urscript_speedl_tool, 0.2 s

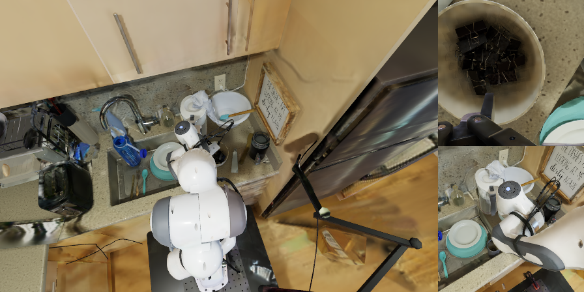R -85 997 526, 18 97 15, -73 23 -65, 88. Camera 1309, 0 86 51, 100 0 0

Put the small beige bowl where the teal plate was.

halt
